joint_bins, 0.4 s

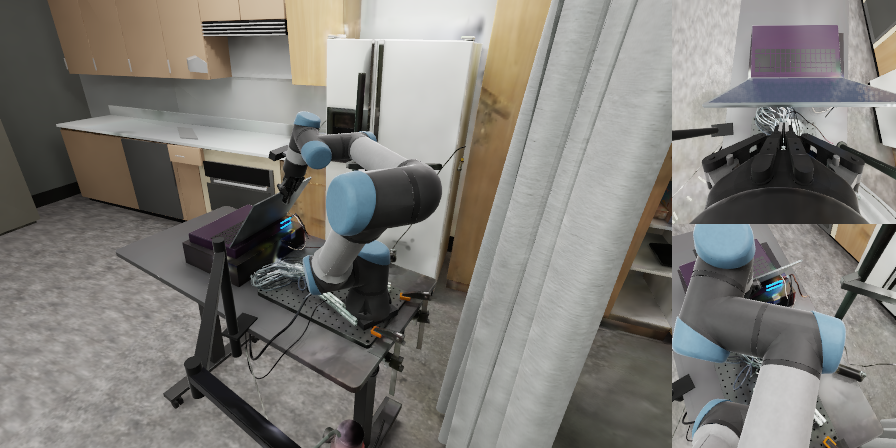R joints -193 -129 128 -105 -77 -39, 323 119 318, 31 16 -94, 46 -89 0, 1. Camera -732 590 785, 76 -48 -44, -54 -84 0

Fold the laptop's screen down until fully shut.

134 142 121 119 126 133 1
